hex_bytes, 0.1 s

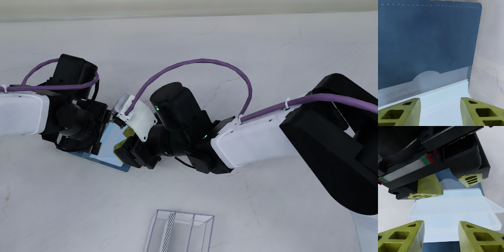R -131 659 429, -78 53 32, 39 1 92, 32. L -187 686 469, 14 89 43, 29 -45 84, 39. Camera 710, 0 82 58, 100 0 0

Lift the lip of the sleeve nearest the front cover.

7FE80381D800800800AA680080080080080080094A
